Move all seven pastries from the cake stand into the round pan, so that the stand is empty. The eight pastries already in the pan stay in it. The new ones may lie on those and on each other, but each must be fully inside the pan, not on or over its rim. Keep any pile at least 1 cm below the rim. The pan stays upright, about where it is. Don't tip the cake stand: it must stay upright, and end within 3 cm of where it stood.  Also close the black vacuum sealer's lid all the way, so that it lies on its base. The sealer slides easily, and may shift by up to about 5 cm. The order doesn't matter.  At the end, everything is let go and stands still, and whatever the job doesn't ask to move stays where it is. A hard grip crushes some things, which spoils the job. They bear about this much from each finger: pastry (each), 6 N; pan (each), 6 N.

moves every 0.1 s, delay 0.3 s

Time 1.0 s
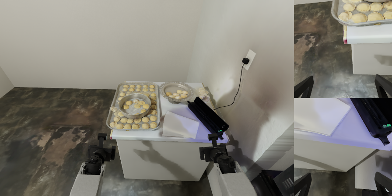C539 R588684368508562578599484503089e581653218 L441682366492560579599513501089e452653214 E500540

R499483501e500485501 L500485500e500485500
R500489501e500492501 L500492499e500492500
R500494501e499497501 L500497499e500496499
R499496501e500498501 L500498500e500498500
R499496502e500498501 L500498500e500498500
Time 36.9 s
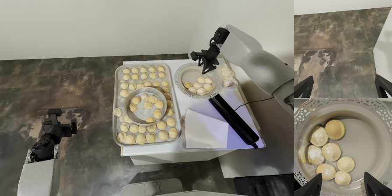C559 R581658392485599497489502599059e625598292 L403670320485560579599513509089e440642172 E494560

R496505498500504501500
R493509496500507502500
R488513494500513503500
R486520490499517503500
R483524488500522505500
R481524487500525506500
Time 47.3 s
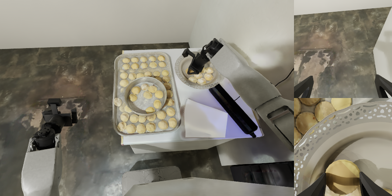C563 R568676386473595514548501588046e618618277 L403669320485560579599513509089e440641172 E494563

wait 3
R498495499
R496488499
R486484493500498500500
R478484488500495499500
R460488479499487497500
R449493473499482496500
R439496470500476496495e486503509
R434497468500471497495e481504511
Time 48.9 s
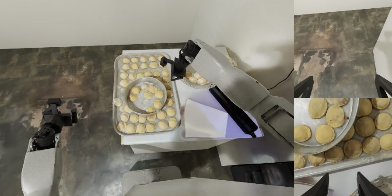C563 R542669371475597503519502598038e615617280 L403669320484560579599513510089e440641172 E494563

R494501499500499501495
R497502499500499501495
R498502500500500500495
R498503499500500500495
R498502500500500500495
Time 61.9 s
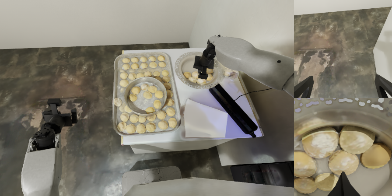C563 R581676384500600506403499523000e633589291 L403669320485560579599513509089e440641172 E494563

R502500501
R502500501
hold
hold
hold
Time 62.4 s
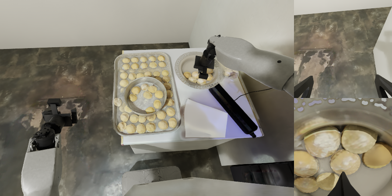C563 R582676384501600506403500524000e633589291 L403669320485560579599513509089e440641172 E494563

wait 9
R500502500
hold
hold
R501495501500500500540
R501489502500500500540
R504489505499503501540
R506491508498507501529
R507496509496515502517
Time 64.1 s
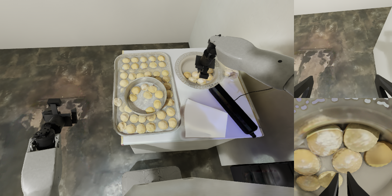C563 R582676384502600506403500524012e633589291 L403669320485560579599513509089e440641172 E494563

R506501508495522502507
R502503507496528503500
R499504506496532503500
R501504507496534504500
R504508504495534504500
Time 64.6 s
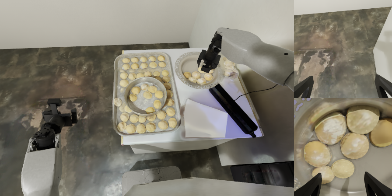C563 R588671388501600500412500548060e632587293 L403669320485560579599513509089e440641172 E494563

R504508503495534505500
R504507504496534505500
R504507504498533505500
R503507504498531504500
R503510502498527504500
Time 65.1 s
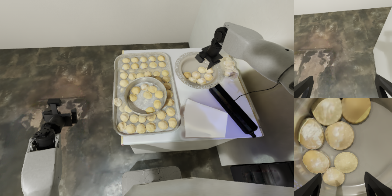C563 R589670392493600496450500587060e628590294 L403669320485560579599513509089e440641172 E494563

R505510502499524504500
R501511501500519503500
R501512500499517502500
R500518499499510502500
R500522499500504501500
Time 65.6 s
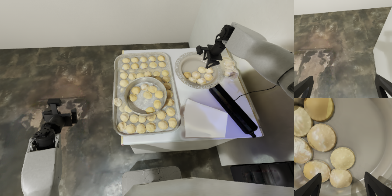C563 R592670395484599501503500600060e627593293 L403669320485560579599513509089e440641172 E494563

R497521498 L500502499
R495516497
R496510499
R497506499
R498504499
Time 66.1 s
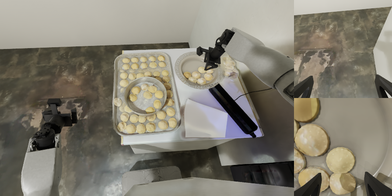C563 R594676396483598503517500599060e626596291 L403669320485560579599513509089e440641172 E494563

R498504499
R498504499
R498504499
R498504499
R498504499
R498503499
R499502500
hold
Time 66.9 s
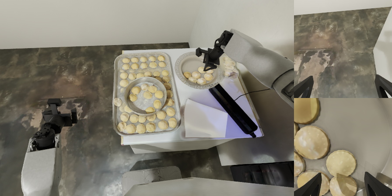C563 R593678396482598503516500599060e625597292 L403669320485560579599513509089e440641172 E494563

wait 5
R499504500
R498506499
R497507499
R497508498
R498510498
R499508499
R499508499
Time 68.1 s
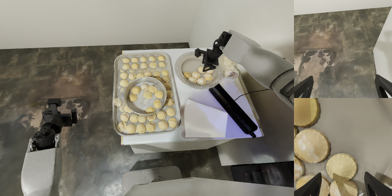C563 R592679396482598503516500599060e625597292 L403669320485560579599513509089e440641172 E494563

R500509499
R500507499
R500508499
R500509499
R500507499
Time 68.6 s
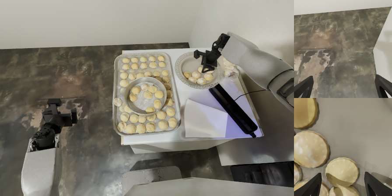C563 R591682395482598503516500599060e623598292 L403669320485560579599513509089e440641172 E494563

R500506499
R500505499
R500505500
R500505500
R500500500
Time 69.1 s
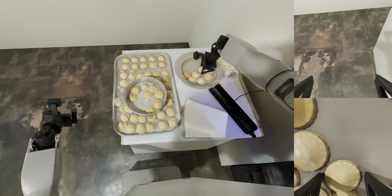C563 R591684395482598503516500599060e622599292 L403669320485560579599513509089e440641172 E494563

hold
hold
hold
R502501500
R501499500
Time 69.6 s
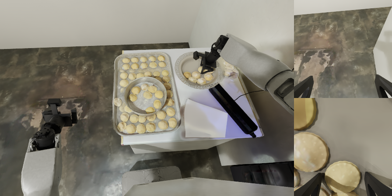C563 R591684395482598503516500599061e622599292 L403669320485560579599513509089e440641172 E494563

R501500500500500500495
R500500500500500500495
R501501500500500500495
R501501500500500500495
R502501500500500500495
R501501500500500500495
R501501500500500500495
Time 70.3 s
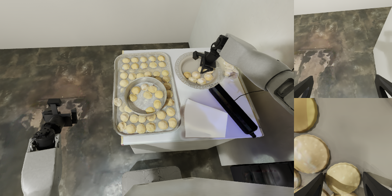C563 R590684395482598503516500599054e622599292 L403669320485560579599513509089e440641172 E494563

R501501500500500500495
R501501500500500500495
R500501500500500500495
R500501501500500500495
R500502501500500500509
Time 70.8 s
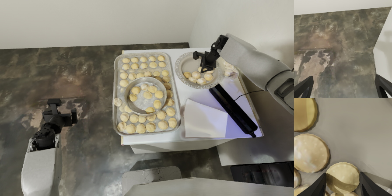C563 R590683395482598503516500599046e622599292 L403669320485560579599513509089e440641172 E494563

R500496500
R500491500
R500483500
R502479500
R502484502
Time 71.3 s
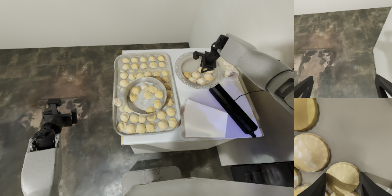C563 R590683395482598502516501599046e623599292 L403669320485560579599513509089e440641172 E494563

R502493504
hold
hold
hold
hold
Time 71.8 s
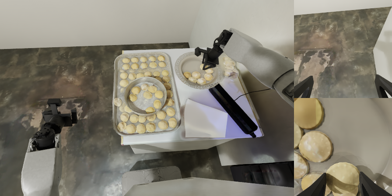C563 R591676395482598503516500599046e626596291 L403669320485560579599513509089e440641172 E494563

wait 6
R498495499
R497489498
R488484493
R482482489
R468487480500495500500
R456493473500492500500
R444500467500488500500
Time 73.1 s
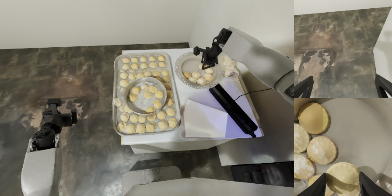C563 R587672393482598502516501599046e627596291 L403669320485560579599513509089e440641172 E494563

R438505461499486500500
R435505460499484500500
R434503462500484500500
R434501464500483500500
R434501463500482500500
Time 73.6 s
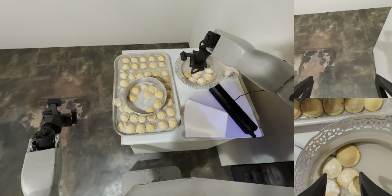C563 R568668382483598500502500600045e630596288 L403669320485560579599513509089e440641172 E494563

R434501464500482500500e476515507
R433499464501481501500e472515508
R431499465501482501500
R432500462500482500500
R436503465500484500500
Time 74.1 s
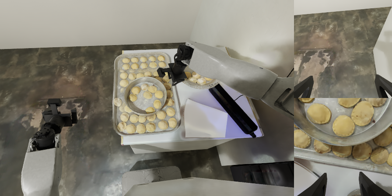C563 R535670361485599494471501596045e621601291 L403669320485560579599513509089e440641172 E494563

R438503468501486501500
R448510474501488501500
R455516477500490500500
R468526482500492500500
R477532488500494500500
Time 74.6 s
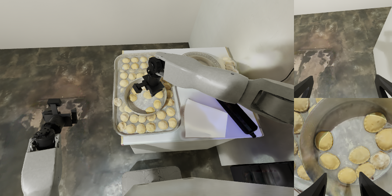C563 R506672344487599491447501585045e606606295 L403669320485560579599513509089e440641172 E494563

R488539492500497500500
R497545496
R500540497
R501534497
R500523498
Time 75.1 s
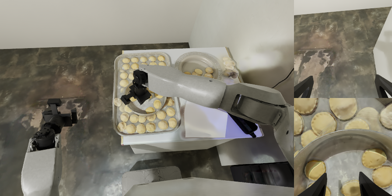C563 R492682338488599491438500578045e594611295 L403669320485560579599513509089e440641172 E494563

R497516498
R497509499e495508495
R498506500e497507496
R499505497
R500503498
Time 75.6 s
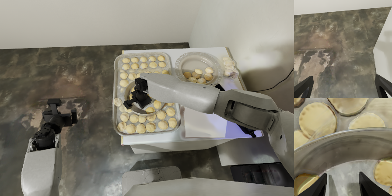C563 R494697338489599491438500579045e591616292 L403669320485560579599513509089e440641172 E494563

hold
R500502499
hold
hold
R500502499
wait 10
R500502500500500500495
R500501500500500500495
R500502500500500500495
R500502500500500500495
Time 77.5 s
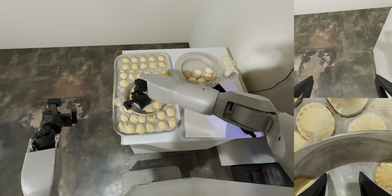C563 R493698338488599491438500579044e591617291 L403669320485560579599513509089e440641172 E494563

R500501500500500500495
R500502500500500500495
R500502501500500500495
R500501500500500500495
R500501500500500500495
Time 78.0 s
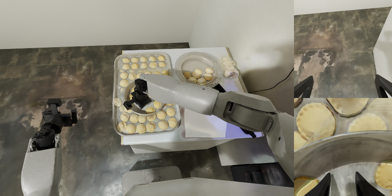C563 R493698338488599491438500579034e591617291 L403669320485560579599513509089e440641172 E494563

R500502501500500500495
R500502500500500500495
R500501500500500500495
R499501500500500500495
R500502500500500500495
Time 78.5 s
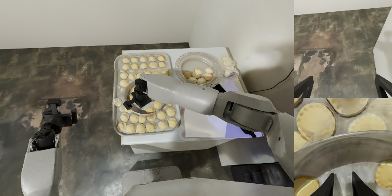C563 R493698338488599491438500579025e591617291 L403669320485560579599513509089e440641172 E494563

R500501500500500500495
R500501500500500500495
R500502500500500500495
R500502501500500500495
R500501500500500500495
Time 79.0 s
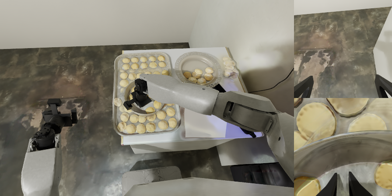C563 R493698338488599491438500579016e591617291 L403669320485560579599513509089e440641172 E494563

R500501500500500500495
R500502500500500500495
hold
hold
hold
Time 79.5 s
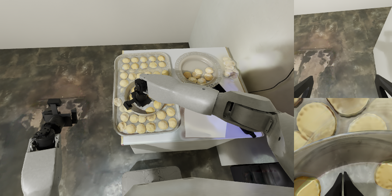C563 R494698338489599490438500579003e591617291 L403669320485560579599513509089e440641172 E494563

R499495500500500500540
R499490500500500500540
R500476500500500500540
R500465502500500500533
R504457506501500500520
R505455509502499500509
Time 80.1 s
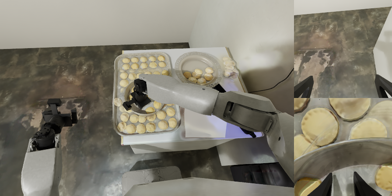C563 R493697337489599490438501578030e591617291 L403669320485560579599513509089e440641172 E494563

R513461511
R520468514501498500500
R535476521502497499500
R547481528502497498500
R558488534502497498500
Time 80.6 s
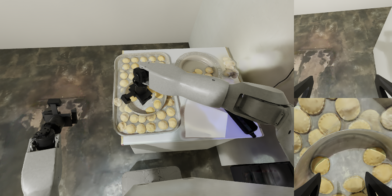C563 R493678337489599489436501577062e596610295 L403669320485560579599513509089e440641172 E494563

R564493538502496498500
R567498538502496497500
R567501539502496497500
R566501538502495498500
R565501538502495498500
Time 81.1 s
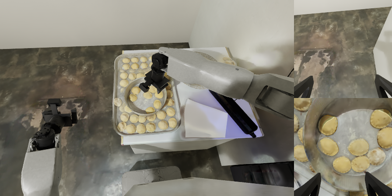C563 R514669350491599491430500572062e610602297 L403669320485560579599513509089e440641172 E494563

R565500538503496498500
R565500538503496498500
R564500537502496498500
R564500537502497498500
R558500534502498498500
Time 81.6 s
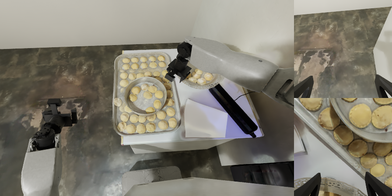C563 R547670369495600493423501563062e622594295 L403669320485560579599513509089e440641172 E494563

R553501531502498499500
R544505526
R538508522e497504501
R527514515e493508501
R519519511
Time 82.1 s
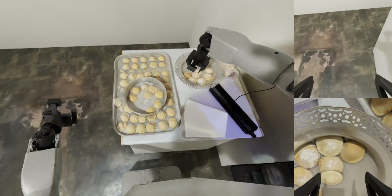C563 R574670385497600496419500558062e627590295 L403669320485560579599513509089e440641172 E494563

R505523501
R497520498
R496512498
R499507500
R501504500
